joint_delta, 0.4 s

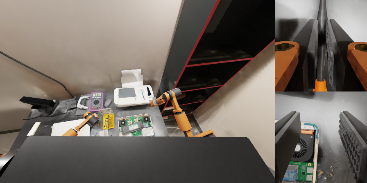R joints 123 -92 -111 -84 8 95 8, 479 -137 203, 35 9 -93, 25 -97 0, 34. L joints -84 -78 123 -92 11 76 -73, 408 418 24, 24 19 -95, 60 -80 -1, 7. Torso joints 150. Base. Camera 56 2 956, 61 0 -79, 0 -100 1

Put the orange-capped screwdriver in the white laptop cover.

R491505501483501508501502 L499510500418489577510493 B500500500
